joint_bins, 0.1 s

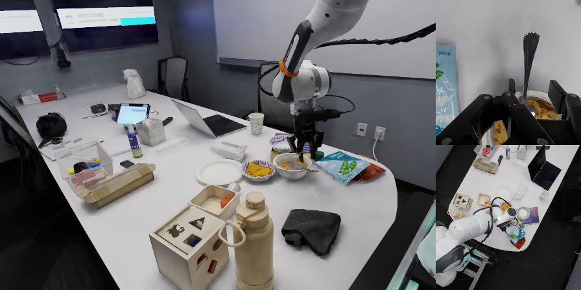R joints -12 32 -13 -119 11 136 -7, 459 -222 122, -23 12 -97, 46 89 0, 45. Camera 30 534 592, 71 -56 -43, -65 -75 -9

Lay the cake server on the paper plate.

127 132 129 127 129 133 127 132
